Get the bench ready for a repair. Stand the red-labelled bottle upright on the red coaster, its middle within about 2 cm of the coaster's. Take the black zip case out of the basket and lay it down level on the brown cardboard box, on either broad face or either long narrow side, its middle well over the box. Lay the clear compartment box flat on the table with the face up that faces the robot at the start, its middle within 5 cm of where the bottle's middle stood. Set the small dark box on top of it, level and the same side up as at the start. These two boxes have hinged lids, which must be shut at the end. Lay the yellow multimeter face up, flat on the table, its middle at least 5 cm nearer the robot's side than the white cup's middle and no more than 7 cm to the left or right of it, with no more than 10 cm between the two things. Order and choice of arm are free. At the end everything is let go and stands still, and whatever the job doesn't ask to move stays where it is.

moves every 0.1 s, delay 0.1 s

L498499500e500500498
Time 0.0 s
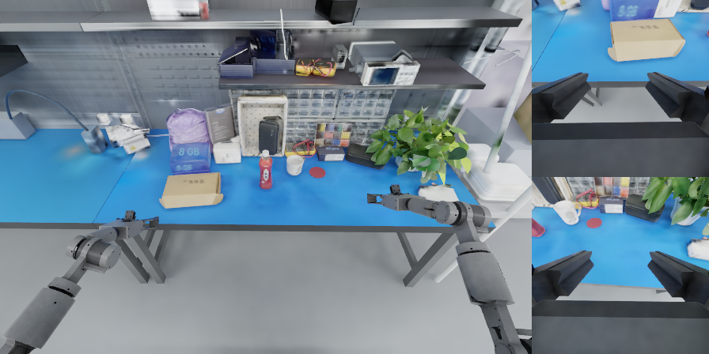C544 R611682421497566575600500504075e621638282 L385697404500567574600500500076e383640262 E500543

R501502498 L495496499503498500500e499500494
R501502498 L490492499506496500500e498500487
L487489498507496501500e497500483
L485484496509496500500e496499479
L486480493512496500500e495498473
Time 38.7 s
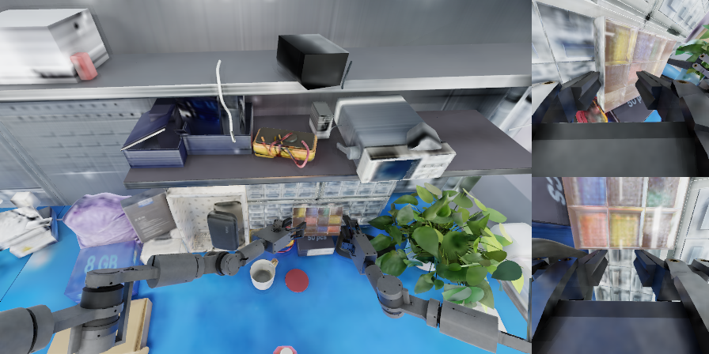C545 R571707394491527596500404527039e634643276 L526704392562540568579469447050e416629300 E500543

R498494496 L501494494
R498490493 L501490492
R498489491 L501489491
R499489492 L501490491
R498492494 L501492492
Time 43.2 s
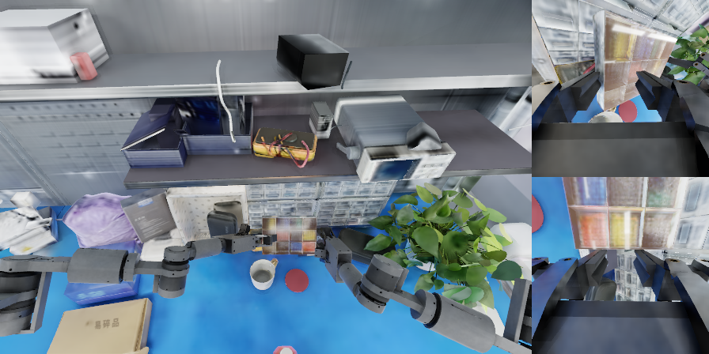C545 R542697371490559580501419559039e622646277 L497693369561561551580453462051e370627307 E500543

R485500492497499501500 L490499492497501500500
R485500492497500501500 L490499492496501500500
R485500492496500500500 L490499492496500499500
R486499492496499500500 L490499492497500499500
R486499492497499500500 L490499492496500500500
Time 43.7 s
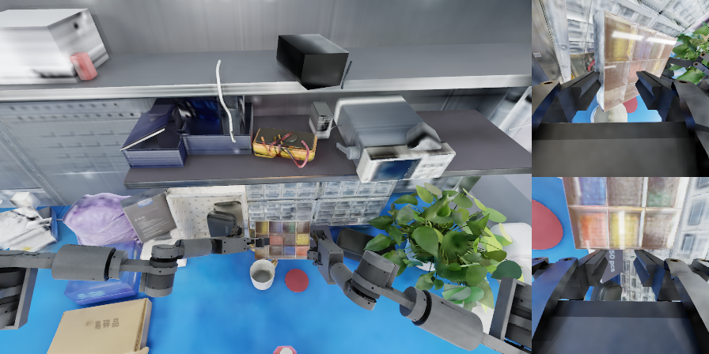C545 R535697366490564576501424565039e616646278 L491693365561565547580451465051e364624308 E500543

R486500492497499500500 L490499492496500500500
R485500492496499501500 L490500492497501499500
R485500492496499501500 L490500492497501499500
R486500492497499500500 L490500492496500500500
R486501492497500500500 L490499492496500500500
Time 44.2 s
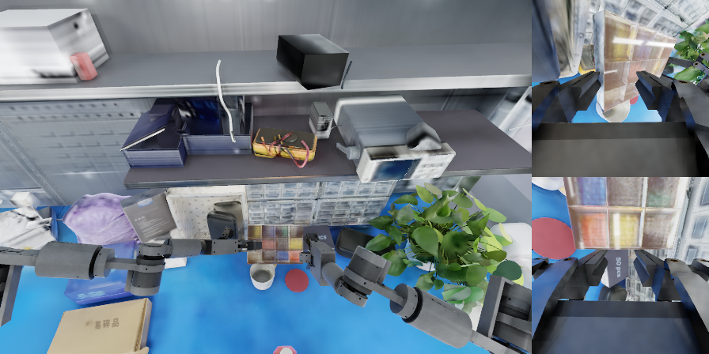C545 R529697362490569572501428569039e610646279 L484694361561567542580448468051e358621309 E500543

R485501492496500501500 L490499492497500500500
R484500492496499501500 L490500492497500499500
R485500492497499500500 L490500492496500499500
R486500492497499500500 L490500492496500500500
R486501492497499501500 L491500493497501500500
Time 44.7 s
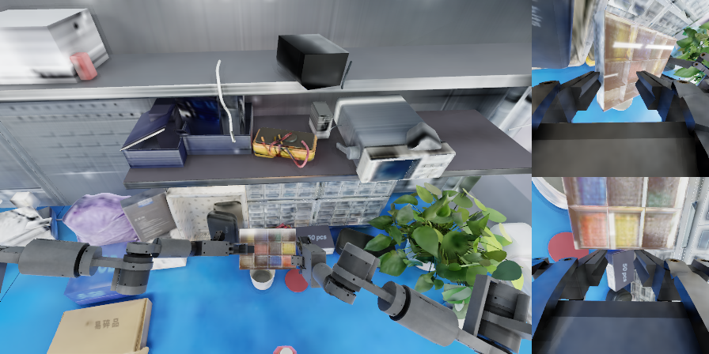C545 R523698358490574567501433574039e603646279 L478694357560570538580447472051e352618309 E500543

R486501492496499501500 L490500493497501499500
R485501492496500500500 L489500492497500499500
R485501492497499500500 L490501492497500500500
R485501492497499501500 L491500492497500500500
R485501492497499501500 L490500492497500499500
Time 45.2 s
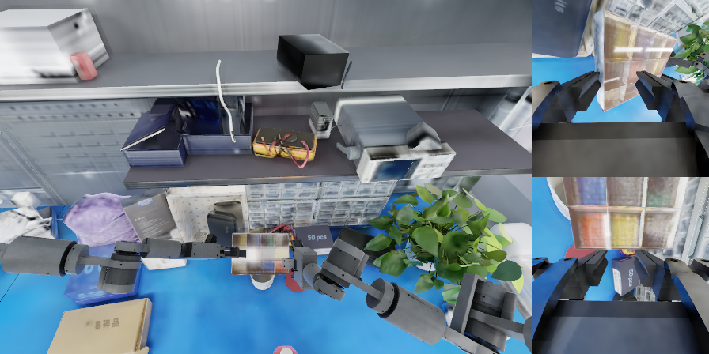C545 R517699354489578562501438578039e597646280 L472695353560573534580445475051e346615309 E500543

R485501492497499500500 L490501492496500499500
R485501492497499500500 L490501492496500499500
R485501492497500501500 L491500492497501499500
R486501492497500501500 L491500492497501500500
R486502492497499500500e491496508 L490501492
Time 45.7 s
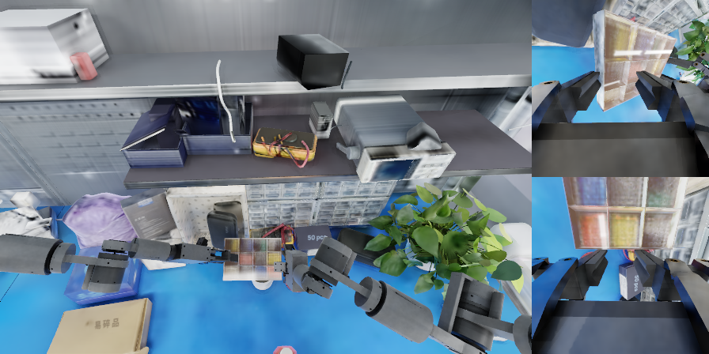C545 R510700350489581557501442582039e590645280 L466696349560574529580444479051e341611308 E500543

R486502492497499500500e491496510 L490501493498500499500
R485502492 L490502492497500499500
R485502492498499501500 L490502492497500499500
R485502492497499501500 L491502492497500500500
R486503493 L491502492
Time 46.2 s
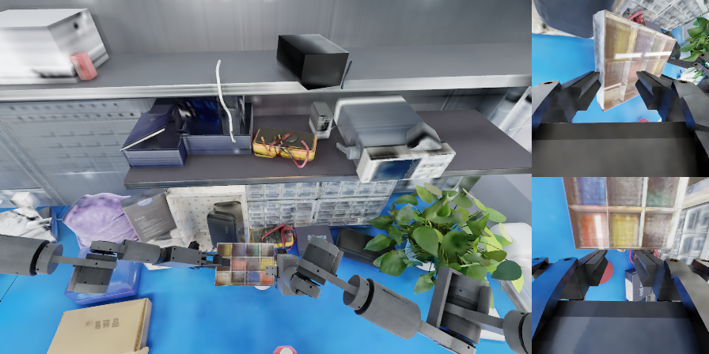C545 R504701346489584553501447584039e585643282 L460697345560576526580443482051e336608306 E500543

R486503493498500500500e491495508 L491502493498500499500
R485503492497499500500e490494511 L490503492
R485502493 L490503492498500499500
R486503492498499501500 L491502492497501499500
R486503492 L491502493
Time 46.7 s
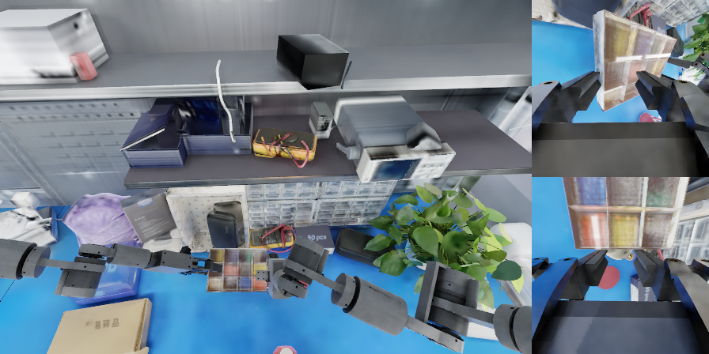C545 R498703342489586550500450587039e580641284 L453699341560576523580442484051e331605304 E500543

R486504493 L491503493499500500500
R486505492499499500500e491495508 L491504492498500500500
R486505492498499500500e491494511 L491504492
R486503494 L491504493
R486505493499499501500 L491505492498500499500
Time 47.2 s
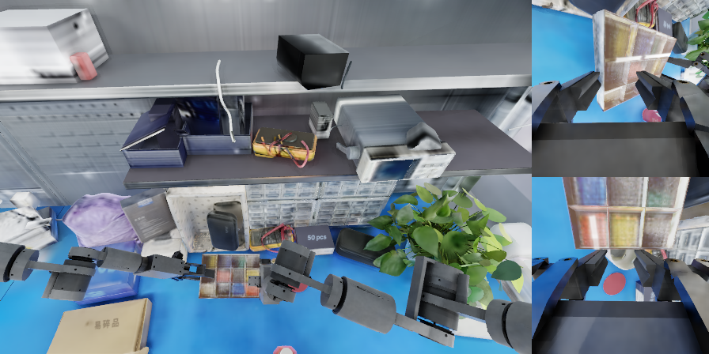C545 R492706338489587547500452588039e575639286 L448701338560577521580442486051e327603302 E500543

R487506492498500501500 L492505492
R487506492e491495506 L492506493
R486506493498499500500e491494508 L492506493498500499500
R487505494 L492506492
R487507493498499501500 L493506493498500500500
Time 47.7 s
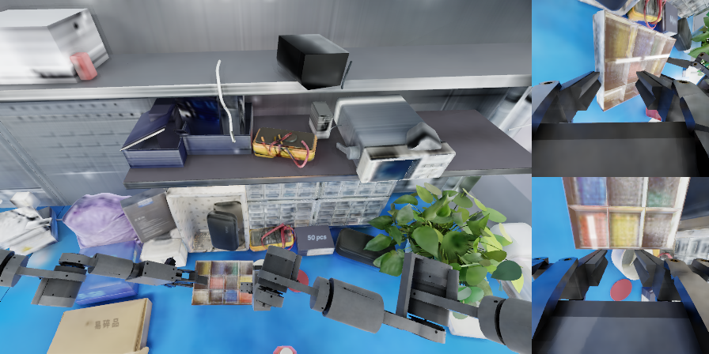C545 R487709335490589545500455589039e571637287 L442705334560578518580441488051e324602299 E500543

R488508492497499501500 L493508493497500500500
R489508492497499500500e493494507 L494508494496500499500
R488508493497499500500e492493509 L494508494496500499500
R488507495497499501500 L494507494497500499500
R490509493495499501500 L495508494496500499500
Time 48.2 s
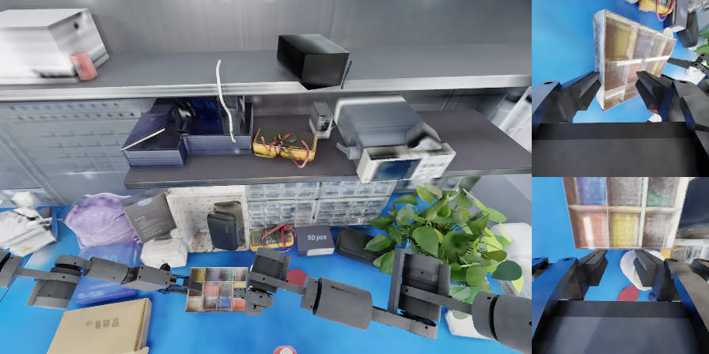C545 R483713331489591541500459591039e567635288 L438709331560579514580440491051e323600300 E500543

R492511493494499501500 L497510495495500500500
R492511494494499501500 L498510495494500500500
R492511494494499500500e494493508 L498510496494500499500
R493511494495500500500e493493509 L498509497495500499500
R494505497 L500504499
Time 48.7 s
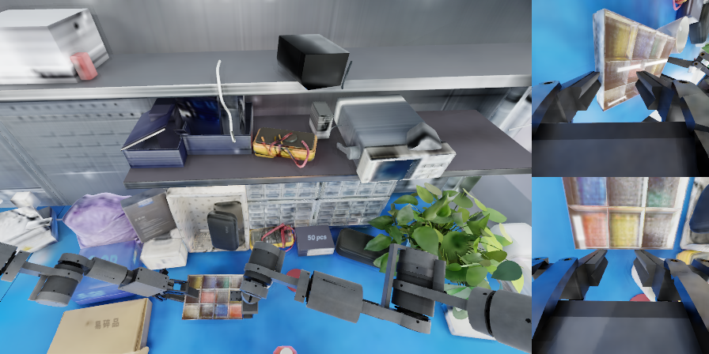C545 R479720328489595530500470595039e563632289 L435716327560580506580440498051e326596306 E500543

R496505497497499501500 L501504499497501499500
R496508496495499501500 L501507497495500499500
R496509496495500501500 L502507499495500500500
R496508496495500501500 L502507499496500500500
R497507497495500501500e497494508 L502505500496500499500
